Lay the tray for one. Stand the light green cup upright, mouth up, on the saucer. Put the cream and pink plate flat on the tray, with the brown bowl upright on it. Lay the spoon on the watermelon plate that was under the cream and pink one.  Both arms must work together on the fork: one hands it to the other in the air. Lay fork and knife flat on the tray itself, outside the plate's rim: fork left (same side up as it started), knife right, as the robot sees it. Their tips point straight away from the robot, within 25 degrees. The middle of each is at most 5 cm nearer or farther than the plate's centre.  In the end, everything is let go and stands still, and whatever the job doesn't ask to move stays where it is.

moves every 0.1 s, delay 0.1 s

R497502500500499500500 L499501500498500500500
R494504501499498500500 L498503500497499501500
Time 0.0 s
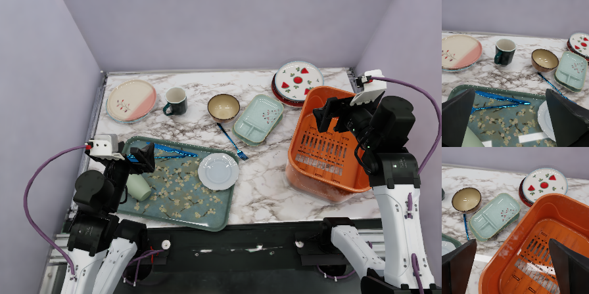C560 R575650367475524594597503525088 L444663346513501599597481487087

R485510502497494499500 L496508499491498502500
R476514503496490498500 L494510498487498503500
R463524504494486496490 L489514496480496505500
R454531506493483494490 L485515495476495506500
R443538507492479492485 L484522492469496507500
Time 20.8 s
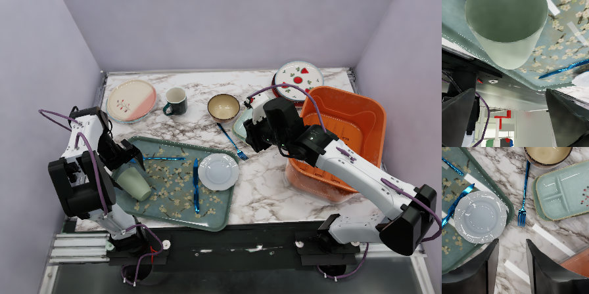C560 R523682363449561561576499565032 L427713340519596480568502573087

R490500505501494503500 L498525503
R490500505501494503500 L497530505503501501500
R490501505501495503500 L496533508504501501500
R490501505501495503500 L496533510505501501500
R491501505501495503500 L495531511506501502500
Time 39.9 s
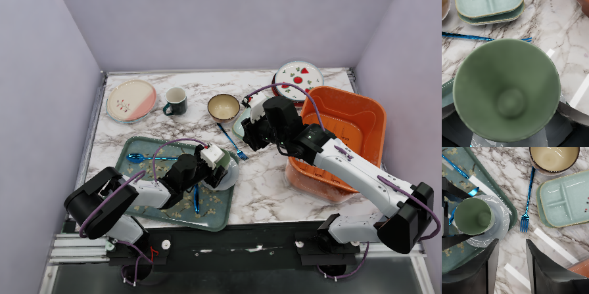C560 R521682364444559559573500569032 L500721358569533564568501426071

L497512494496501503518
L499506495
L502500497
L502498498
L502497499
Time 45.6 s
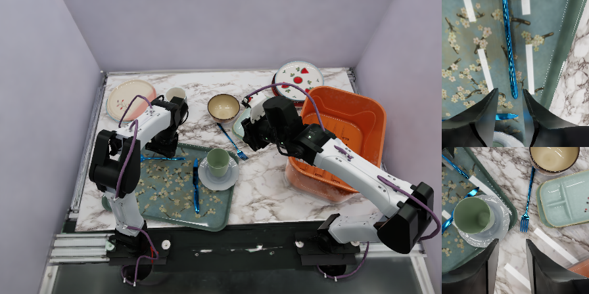C560 R521682364444559559573500569032 L451725371463593502506500600029

L497499499
hold
hold
hold
hold
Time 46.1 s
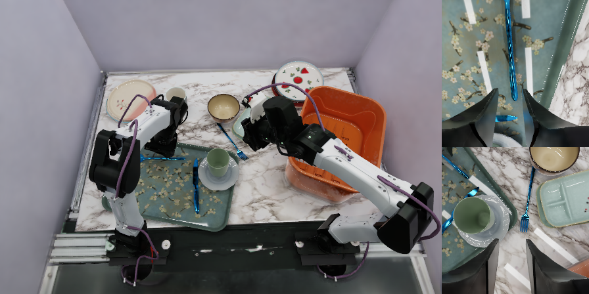C560 R521682364444559559573500569032 L450725371461592501504501600029

L500502500
L501504500
L501510500500499500500
L501516501500498500500
L502522502500497499500
L502528502501497499500
L502528500
L502527499
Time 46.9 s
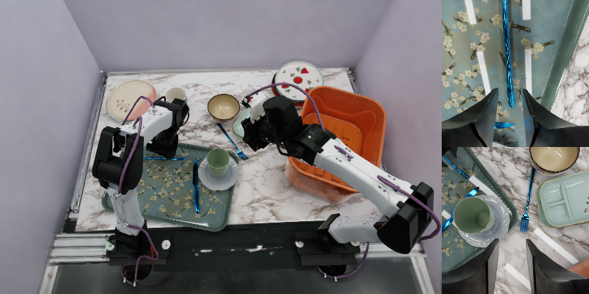C560 R521682364444559559573500569032 L450729372460592499501501600029

L504524500
L506523500
L507523499
L508522498
L507518498
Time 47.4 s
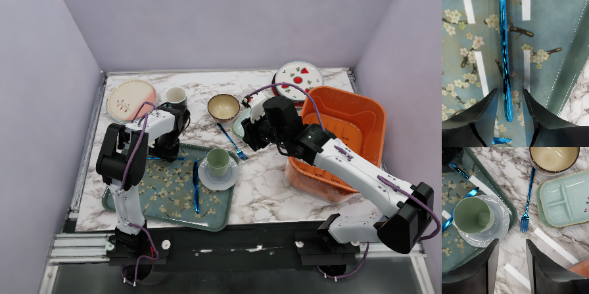C560 R521682364444559559573500569032 L450736372460592499499501600029

L507517497
L507517496499500499472
L507517496499500498472
L506517496499500498481
L506517495498500498492
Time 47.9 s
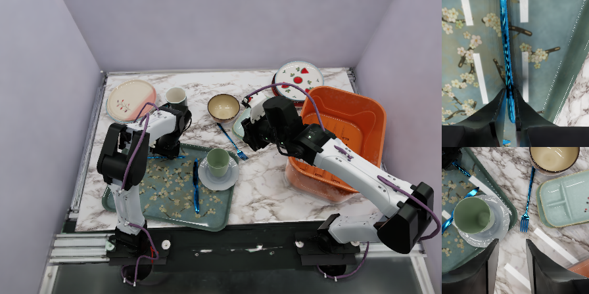C560 R521682364444559559573500569032 L450736373459591500499499600009

L506517494498500498492
L506517494498500498492
L505516495498500497492
L505514495498500497492
L504509496498500498492
L503503497498500498492
L502494499
L500485500499501497492
L500473503499501497492
L499464504499502497492
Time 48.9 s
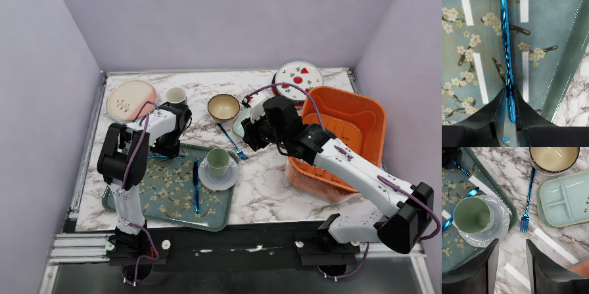C560 R521682364444559559573500569032 L450735373459591500499499600009

L507458511499504497492
L515457514498507498492
L527465521498510498492
L536478524495512499492
L543497523493514500492
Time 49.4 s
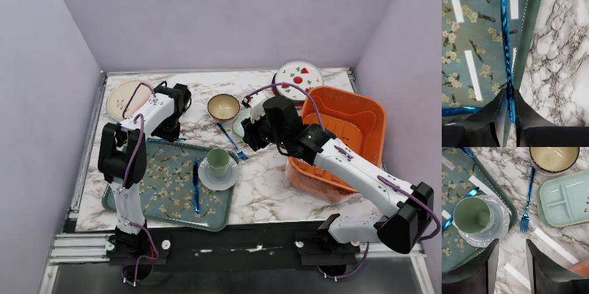C560 R521682364444559559573500569032 L454719384461592506500494600009

L546507524492514500492
L540513519493513500492
L534514517495511500492
L523514508495509500492
L516511503496507499492
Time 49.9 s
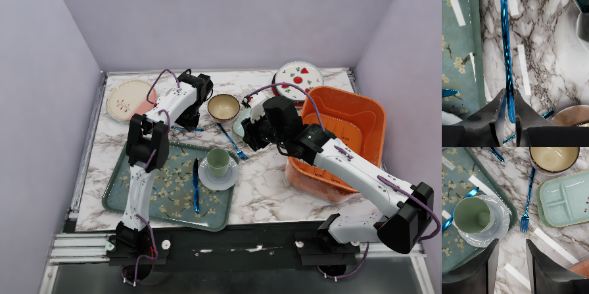C560 R521682364444559559573500569032 L469723396461592508513497599009

L510507498497506499492
L506503497497505499492
L506501497498504499492
L506501497498504499492
L506500496498504499492
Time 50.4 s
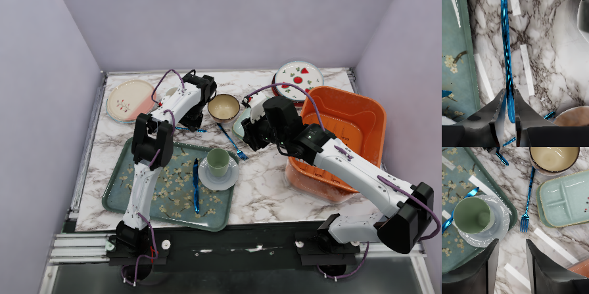C560 R521682364444559559573500569032 L471726397460592507515499599009

L506500496498504499492
L506500496498504499492
L506500497498504498492
L506500497498504498492
L506500497499504498492
L506500497499504498492
L506500497499504499492
L506500497498504499492
L506500497499504498492
L506500497499504498492
L506500497499504498492
L506500497499504499492
L506500497499504499492
L506500497499503498492
L505500497499503498492
L505500497499503498492
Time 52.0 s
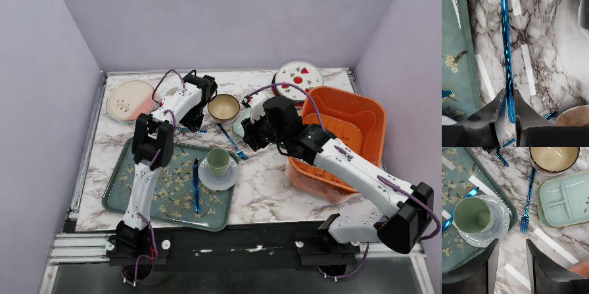C560 R521682364444559559573500569032 L471726397460592507517500599009

L505500497499502498492
L505500497
L505500498
L505500498
L505500498
L505500498
L505502497
L505504497499502498492
L505509496499503499492
L505514495499503499492
L505519495500503499492
L506520497501503499492
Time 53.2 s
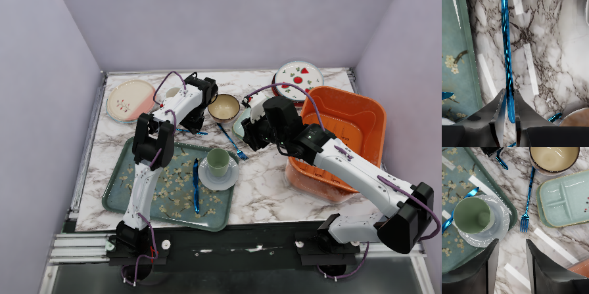C560 R521682364444559559573500569032 L472729396460592506518502598009

L505518500502502498492
L505514503502502498492
L504512503502501498492
L503513502
L502514500
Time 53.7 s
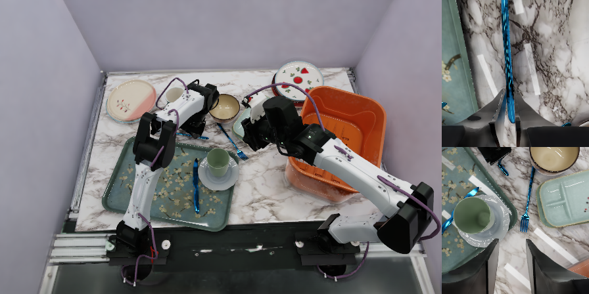C560 R521682364444559559573500569032 L473735395461592507519501598009

L502515499
L502512499
L502511498
L501510498499501499520
L501509498499501499520
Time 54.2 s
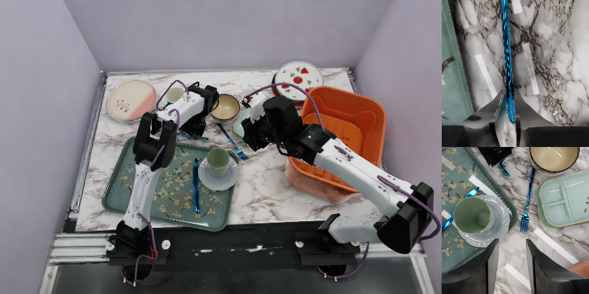C560 R521682364444559559573500569032 L473737396461592508519500598010

L501509498499501500518
L501508496
L501508495
L501508495
L501508495
L501507495
L501505495
L501501495
L502496495
L502488495
L503480495
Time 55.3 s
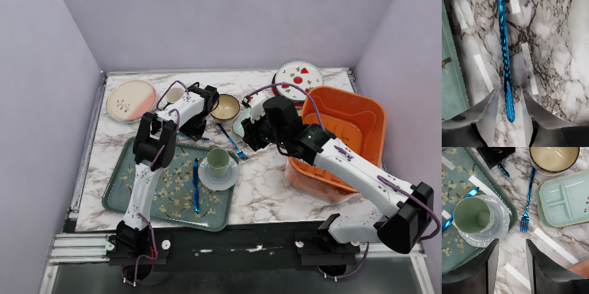C560 R521682364444559559573500569032 L473737396461592509520499598028

L498471498500501499500
L493466500503501498500
L479465502507502497500
L469460505512504495500
L449459512519505495500
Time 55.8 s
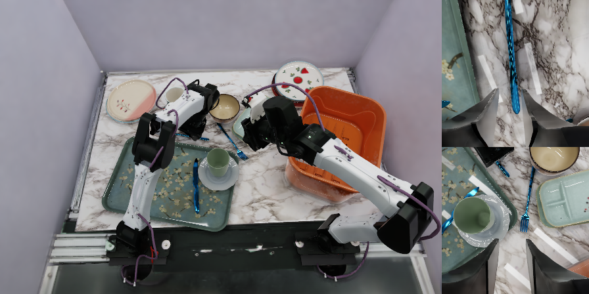C560 R521682364444559559573500569032 L472733394461592508522501597028

L437462523526506495500
L426469532533508498494
L420474538538509502494
L415474544540509507493
L413471549541508511500
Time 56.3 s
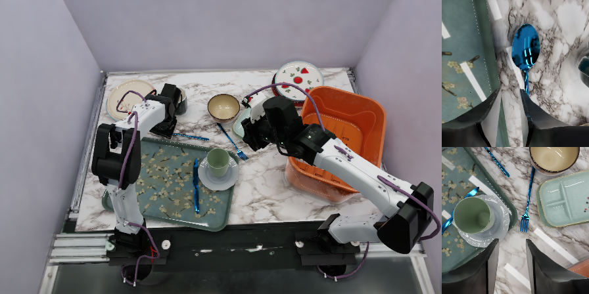C560 R521682364444559559573500569032 L444726393466590528525480595022

L412466552538504514500
L412464550535501516500
L419464546529498515500
L425466540524496513500
L439473534518495510500
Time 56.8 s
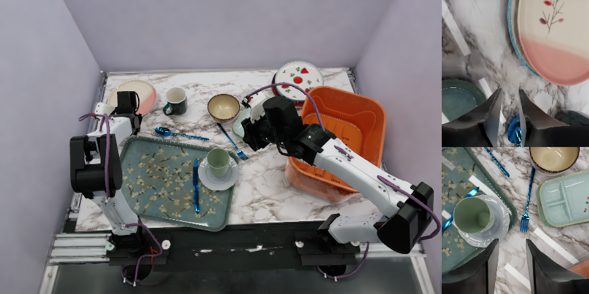C560 R521682364444559559573500569032 L411723403455572553528455585021

L449483529512494507500
L465487526510496505500
L475485524509497504500
L484483520510499503500
L488482518509499503500
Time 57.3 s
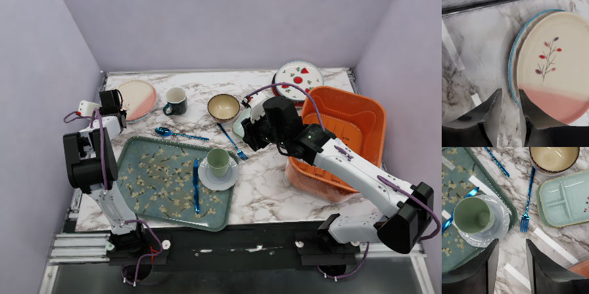C560 R521682364444559559573500569032 L397724408448567553525452584021

L490482517509500503500
L491482516508500503500
L491482516508500503500
L491482515508500503500
L491483515508499503500
L491483515508499503500
L491483515508499502500
L491483515508499502500
L491482515509499503500
L491482514508499502500
L491483514508499502500
L491483514508499502500
L491483514508499502500
L491483514508499502500
L491483514508499502500
L491483514508499502500
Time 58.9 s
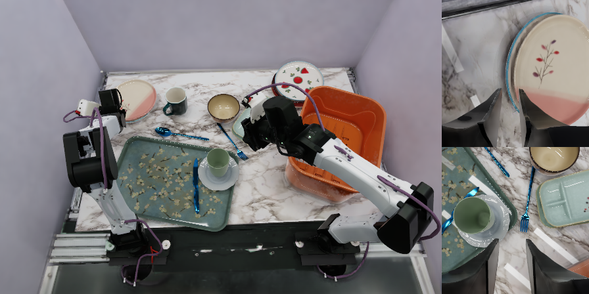C560 R521682364444559559573500569032 L396724409448566554525452584021

L492485513508500502500
L495489509506500502500
L499494505503500501500
L501498502
hold
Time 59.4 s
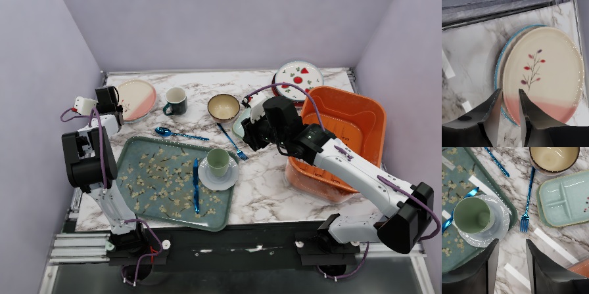C560 R521682364444559559573500569032 L394720412446562557525447581021

L501499501
L501499501
L501499501
hold
L500501503
L500504504
L500505505
L500507505
L500506505
L500505505
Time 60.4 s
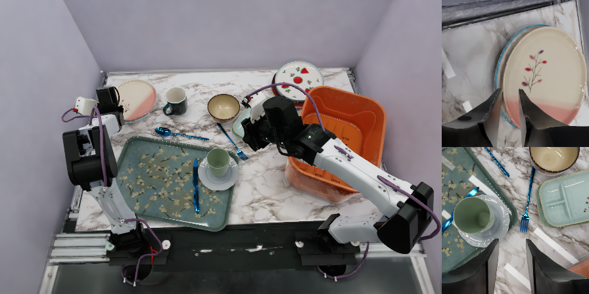C560 R521682364444559559573500569032 L393722413446562557525447581021

L500505506
L500505506
L500505506
L500505504
L501506504
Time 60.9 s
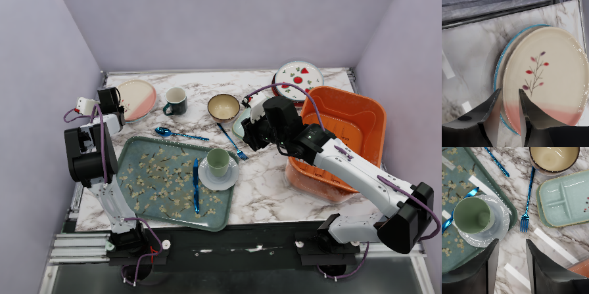C560 R521682364444559559573500569032 L393724414446562557525447581021

L501505503
L501506503
L501507503
L502509503
L502510502
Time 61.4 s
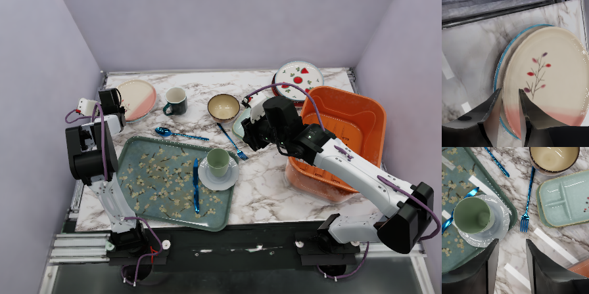C560 R521682364444559559573500569032 L393727415446561557525447581021

L502507501
L502507501
L502508500
L502511500
L502513500
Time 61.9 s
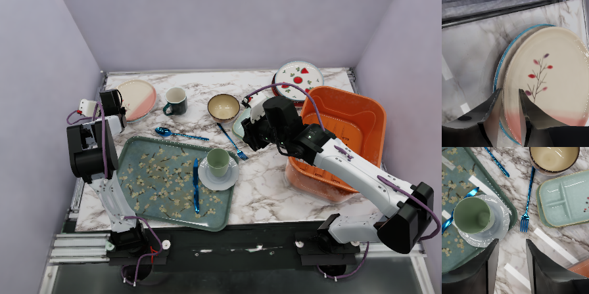C560 R521682364444559559573500569032 L393729416446561558525446580021

L502511499
L502511499
L502512498
L502514498
L502516497
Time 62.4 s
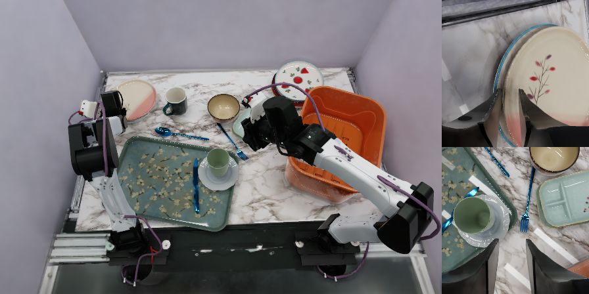C560 R521682364444559559573500569032 L392731418446560559526445579020

L500500500500500500500
L500500500
hold
L502500499
L503501499
L503501499
L502501500501501497500
L502501501503501494500
L502502501508501493500
L503503501512502492500
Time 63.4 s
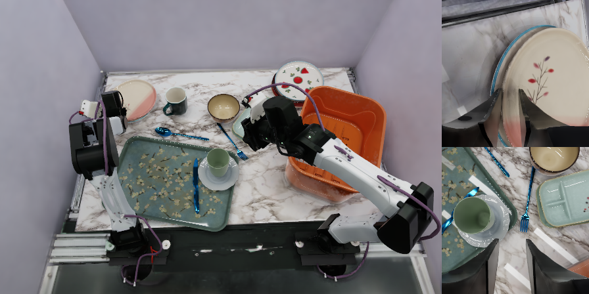C560 R521682364444559559573500569032 L392731419446559560526444579020

L503504501517501491495
L505505502519501491495
L505505503518501491494
L506506504518502492500
L506507503514502493500
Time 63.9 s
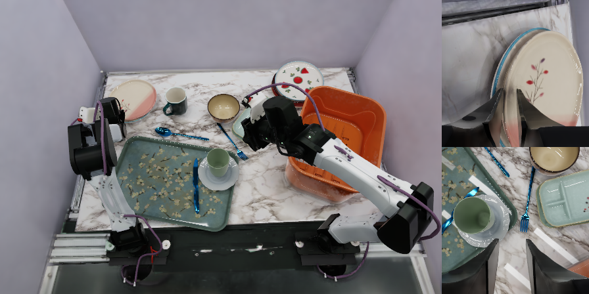C560 R521682364444559559573500569032 L391732419449551569522430568014

L507508501511502493500
L508512500507502494500
L509515499504503495500
L509516498502503495500
L510519496500503495500
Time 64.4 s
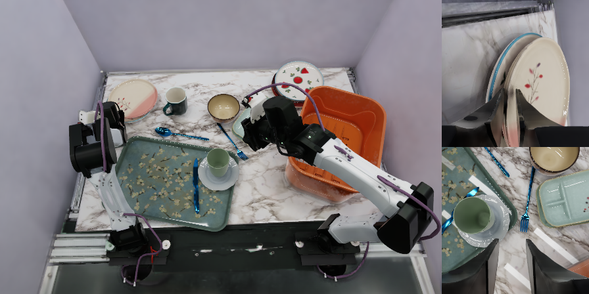C560 R521682364444559559573500569032 L391732421449544574520423560014

L510523495499503495500
L510524494498503495500
L510527493497503495500
L500500500500500500500
L500500500
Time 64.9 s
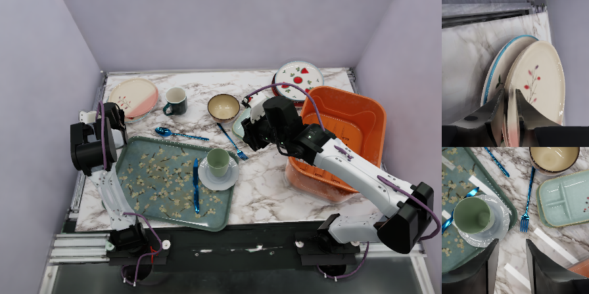C560 R521682364444559559573500569032 L390731423449540576521420556013

hold
L502501499
L502501499
L502501499
L502501499500501500487
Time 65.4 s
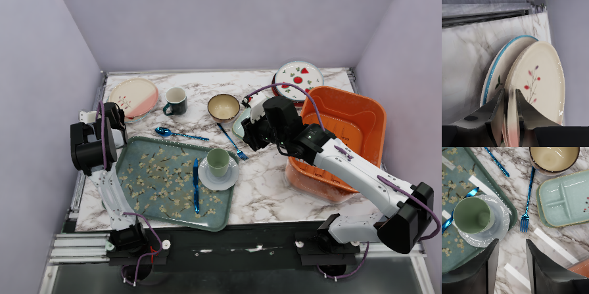C560 R521682364444559559573500569032 L390731423449540576520420556013

L502501499500501500487
L502500500500501500493
L502499500501501499493
L502499500501501499493
L501490504504501499493
L501481507508501499493
L501470510511501499493
L501459513514501499493
L501448514517501499493
L502436516519501499493
L503431515518502498493
L505426513518502497493
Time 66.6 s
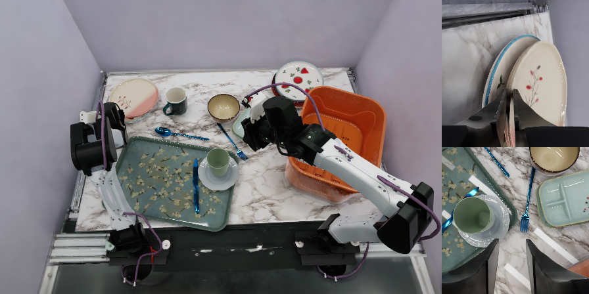C560 R521682364444559559573500569032 L390732423449541575521421557008

L507420512518502497493
L509415512519502497493
L510409510520503497493
L511404508521502497493
L512401501522502497493
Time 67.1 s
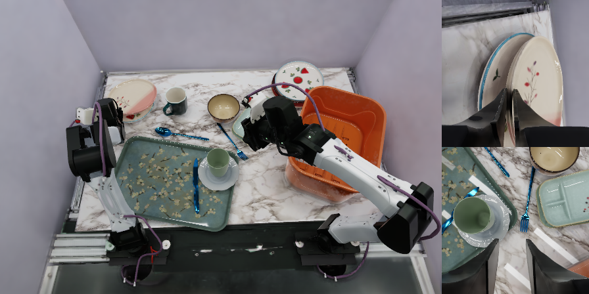C560 R521682364444559559573500569032 L391726420450546573520424562008

L515401496522502497494
L518401487522502497494
L521406479521503497494
L524415468518505497494
L525421462517507497494
